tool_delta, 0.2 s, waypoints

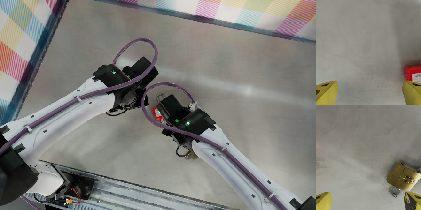R 88 672 80, 7 100 6, 87 -3 -48, 75. L -92 648 190, -5 99 15, 98 2 21, 67. Camera 748, 1 96 27, 100 -1 0

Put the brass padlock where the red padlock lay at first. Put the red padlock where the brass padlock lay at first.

R503517490501503516501 L486533506499498495501
